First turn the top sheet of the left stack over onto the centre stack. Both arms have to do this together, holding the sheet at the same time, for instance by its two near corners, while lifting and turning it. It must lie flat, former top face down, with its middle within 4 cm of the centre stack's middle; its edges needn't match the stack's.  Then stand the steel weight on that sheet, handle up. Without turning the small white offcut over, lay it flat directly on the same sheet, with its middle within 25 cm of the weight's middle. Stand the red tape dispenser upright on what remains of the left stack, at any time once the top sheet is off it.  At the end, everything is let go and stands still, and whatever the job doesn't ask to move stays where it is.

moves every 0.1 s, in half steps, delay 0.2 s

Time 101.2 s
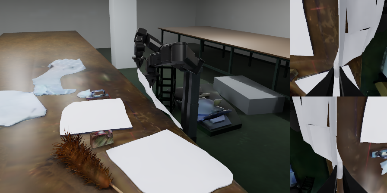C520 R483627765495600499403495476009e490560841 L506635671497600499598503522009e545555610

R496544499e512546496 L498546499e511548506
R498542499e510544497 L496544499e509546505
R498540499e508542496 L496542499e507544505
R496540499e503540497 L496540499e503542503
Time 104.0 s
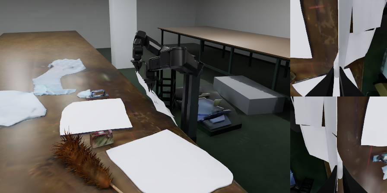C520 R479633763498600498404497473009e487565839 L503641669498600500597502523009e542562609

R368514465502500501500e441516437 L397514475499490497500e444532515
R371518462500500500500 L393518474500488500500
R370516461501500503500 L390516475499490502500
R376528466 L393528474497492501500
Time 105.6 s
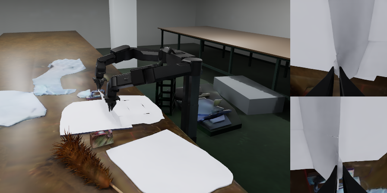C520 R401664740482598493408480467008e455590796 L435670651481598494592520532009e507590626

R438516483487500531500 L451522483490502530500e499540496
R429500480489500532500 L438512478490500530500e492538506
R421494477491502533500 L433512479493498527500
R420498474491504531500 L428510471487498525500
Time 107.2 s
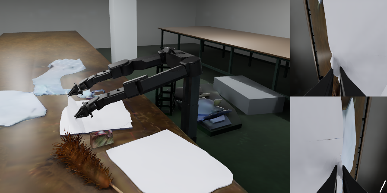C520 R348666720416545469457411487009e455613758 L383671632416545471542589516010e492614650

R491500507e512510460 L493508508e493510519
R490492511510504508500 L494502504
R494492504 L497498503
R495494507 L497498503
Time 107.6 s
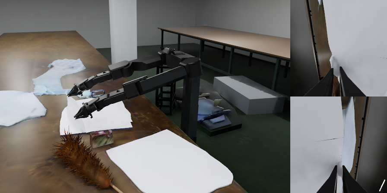C520 R347667721416545470457411487009e456614755 L383673633415544471542590515010e492615651

R493492508 L495498507
R494492504e502498494 L495498507
R494494506 L497498503
R497496501
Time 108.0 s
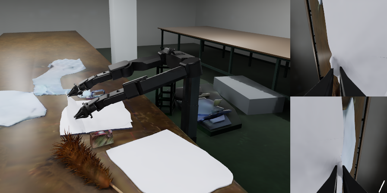C520 R347667721416544469458410485009e456614754 L382673633415544471542590515010e492615651

hold
hold
hold
hold
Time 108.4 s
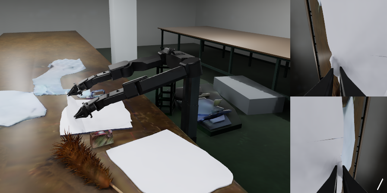C520 R347666722415544471458410486009e456614754 L382673633415544471542590514010e491615652

hold
hold
R497500501502500501514 L497498501500502500514
R497504501502500501513 L497502501500502500512
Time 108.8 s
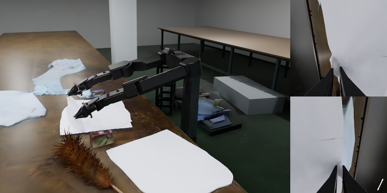C520 R347666721415544470458410486009e456614754 L382673633415544471542590514010e491615652

R496498499500500500508 L495498502502500501507
R499504491 L495502502
R501498479500496500517 L492492499501500503516
R502498477500496500517 L492494499501500503516
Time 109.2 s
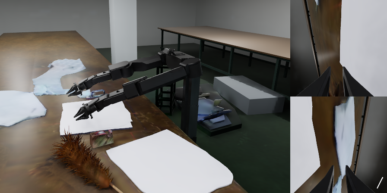C520 R346667725415544472458410486020e456615754 L383675633416546471544589514021e491616652

R500486477499496502510 L491486501503500503509
R498492480 L494490498
R500494475 L493492502
R510488484496502499500 L503482499509496505500e510494470
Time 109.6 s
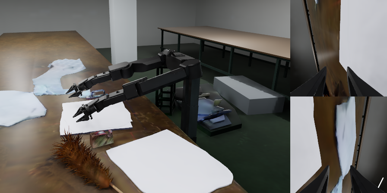C520 R345668725415545472458410487036e456616755 L382675632416546470544589513036e491617652

R522488493494508492500 L518482491514490503500
R547470504483508481500 L539452478526482505500
R557446513477516480500 L550418471533474507500
R573442502472516476500 L560414474539474509505
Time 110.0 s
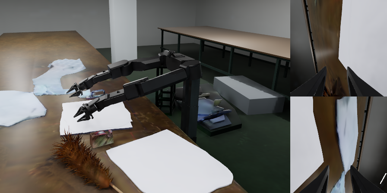C520 R347667730414548480453412492037e453614768 L386674630419548466542588522036e494615645

R579454504473520474500 L564430480541472510505
R586472515472524469505 L575462479547468510512
R588480534469532466505 L583474469551462511510
R587490549469536466506e527534594 L590488459552458509515
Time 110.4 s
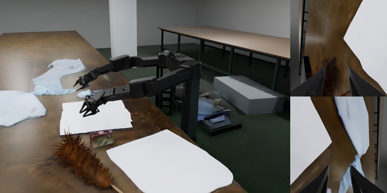C520 R359659741422562491438424520038e454609794 L399661620427554458528580554042e507610625

R592506553468538464500e531544587 L597512457553458506511e582550433
R598524548465538460506 L598516460555458506516e582554440
R592512551471536462505 L595508457558456509511
R589500554470538464507 L595498450552456508515
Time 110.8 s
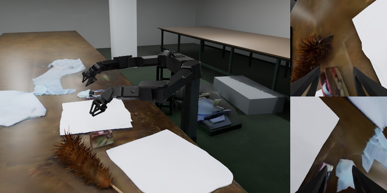C520 R375655757439579499435451558044e459612813 L418658609439566456499555584061e521613611

R588502558470540464505 L594498448552454508511
R583508554474534466505 L586502453546458507514
R574510549477530469500 L580502458542462506509
R552506526484520480500 L556500473530474506507
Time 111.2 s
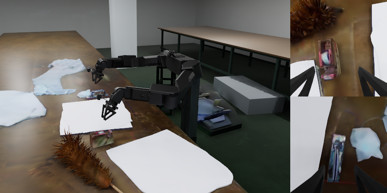C520 R392655772463593497451483586051e467615828 L437658597450579464465519592080e536619603

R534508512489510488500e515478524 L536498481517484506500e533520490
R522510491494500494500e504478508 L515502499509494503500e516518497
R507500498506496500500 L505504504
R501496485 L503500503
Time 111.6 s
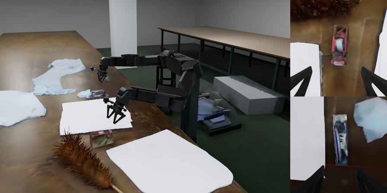C520 R402657780476597490465501594053e472615835 L447658591454584471449502586088e544621600

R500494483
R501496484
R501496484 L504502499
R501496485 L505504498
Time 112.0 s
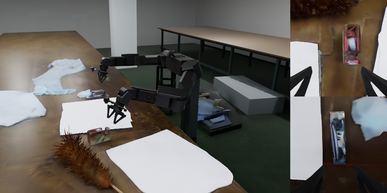C520 R402657781476597491465500594053e473613836 L447658592453584471449501586088e545622600

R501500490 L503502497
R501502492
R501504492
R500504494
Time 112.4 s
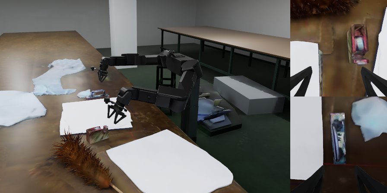C520 R402656780476597491465500594053e473613836 L447658592453584471448500586088e545622599

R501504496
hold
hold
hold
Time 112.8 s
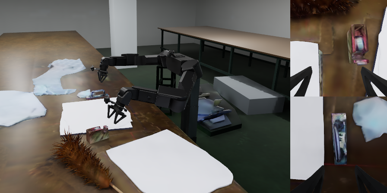C520 R402656779476597491464500593053e472613835 L447658592453584471448500586088e545623600

hold
R496510499 L489512509
R493520495 L477522517
R489542490 L453544537501496498500
R485562488501498498500e486504480 L429562558501496498500
R487574494e486506480 L427576566504500495500
R489570502504502495500 L439574547502498494500
